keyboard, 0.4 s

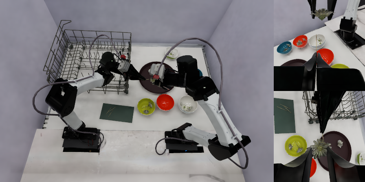R 100 633 393, -77 51 39, 21 -37 90, 29. L 50 689 438, 93 -6 -37, -35 22 -91, 0. Camera 976, 2 88 47, 100 -2 0

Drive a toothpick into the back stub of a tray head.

R> a5 f8 w4 i1 x7 L> a1 w5 i2 e2 l1 x1
